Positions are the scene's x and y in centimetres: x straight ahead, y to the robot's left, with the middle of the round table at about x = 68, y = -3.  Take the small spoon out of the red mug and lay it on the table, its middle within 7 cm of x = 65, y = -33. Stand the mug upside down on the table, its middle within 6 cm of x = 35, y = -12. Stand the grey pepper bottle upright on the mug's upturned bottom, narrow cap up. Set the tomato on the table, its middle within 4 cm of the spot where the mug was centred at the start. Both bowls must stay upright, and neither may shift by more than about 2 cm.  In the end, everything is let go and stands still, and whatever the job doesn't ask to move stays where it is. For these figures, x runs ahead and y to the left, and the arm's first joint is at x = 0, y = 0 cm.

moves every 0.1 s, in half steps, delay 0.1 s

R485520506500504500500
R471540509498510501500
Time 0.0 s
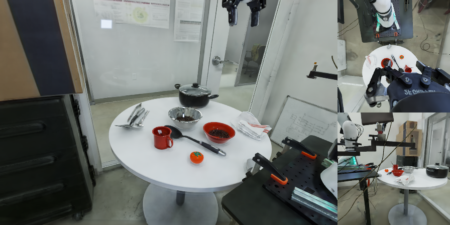C527 R557503379512598483412502452081e629426303

R455562516498514501500
R442576517498518501500
R439578518496520501500
R437580518496520501493
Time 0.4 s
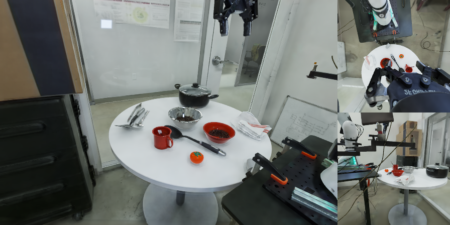C527 R552511381512598482410503457081e626426307

R435578519496522501493
R433578519496522501495
R448556514497518503500
R448554515497518503500
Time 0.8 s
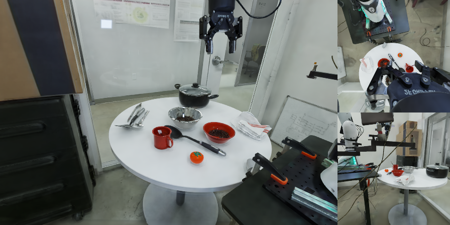C527 R544523383510597480406503465074e619425315

R445556518497518503500
R435562521497520503500
R444548516497516503500
R443554519496516501494
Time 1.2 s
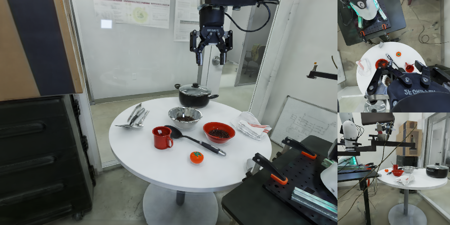C527 R538532385508597478404502472074e614425322

R439558520496518501494
R432566524497522503494
R443550519497518503500
R440554517495518503500
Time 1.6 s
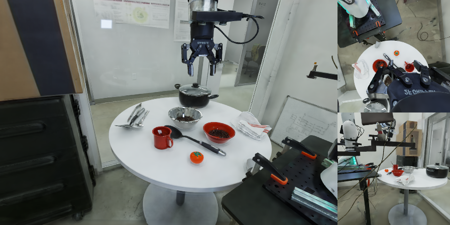C527 R532541388507597477402502479068e608427330

R437556518495518503500
R429564520497520503500
R440552517496516501500
R438556516496516501495
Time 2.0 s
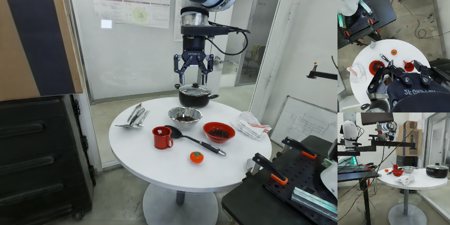C527 R525550390505597475401501487068e603430337

R435560519496518501495
R429568522497520503500
R440552517497516503500
R439556518497518503500
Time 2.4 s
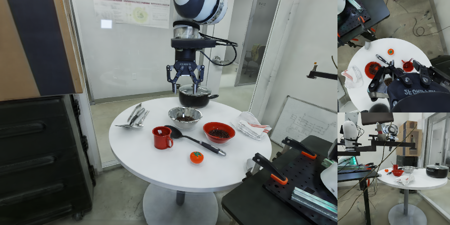C527 R519559392503597474400501494063e597434345

R435560521497518503500
R429566522497520503500
R440552517497516503500
R439558520494518502494
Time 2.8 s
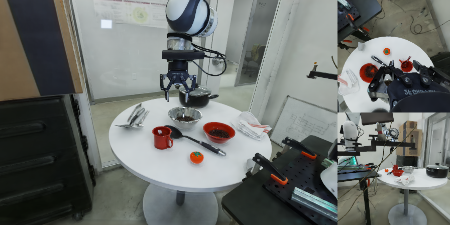C527 R512568395500596473400501501063e591439351

R438560522496520501494
R436564525497520503500
R445552520499516502500
R449548519498514501500
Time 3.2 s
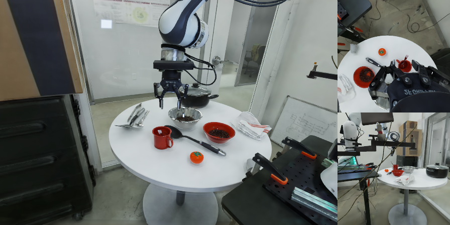C527 R506577397498596471400500508057e586445357

R455538518498514501500
R457532517499514502500
R461528516499512502500
R467524515499510502500
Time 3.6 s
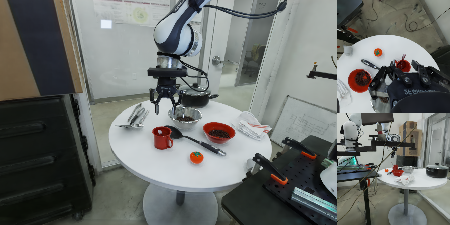C527 R501583398497595470401501513057e582451361

R472516511500508500500
R474514511500508500500
R474512511501508502500
R476514510501508502500
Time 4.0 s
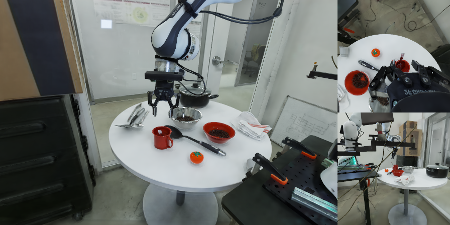C527 R499586399496595470401501515057e580454363

R476514510501508502500
R478514510500508500500
R480508509500506500500
R481504507
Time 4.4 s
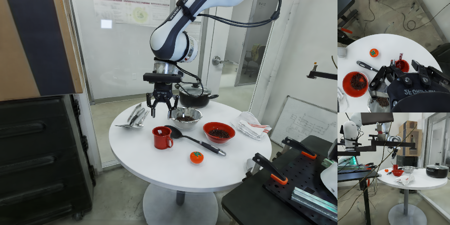C527 R497588399495595470401501517057e579455363

R485502506
R487500505
R489498505
R491498504
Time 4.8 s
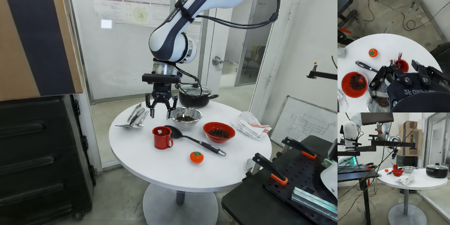C527 R496589400495595470402500518057e578456364

R494500502
hold
hold
hold
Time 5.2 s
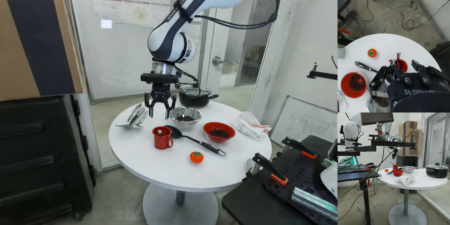C527 R495589400494595470402500519057e577457363

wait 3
R502520493500500500491
R507542486500500500491
R505560480500500500487
R505566480501500502494
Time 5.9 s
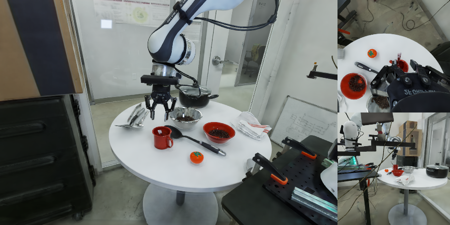C527 R495591400495595470402501519047e576458364

R505562480
R505544486
R503532489
R502524491
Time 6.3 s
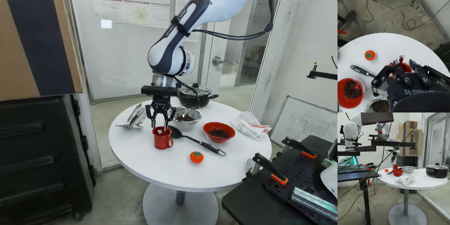C527 R496600397495595469402501520041e574462366

R502520491
R501520489
R502518491
R502518491
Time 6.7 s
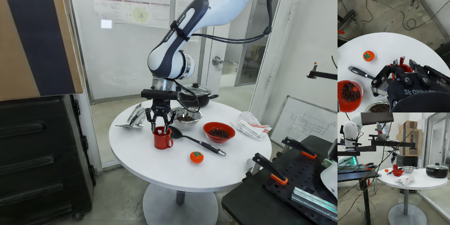C527 R496604396495595469402501520041e573464366

R502520491
R502516491
R502512493
R503506495
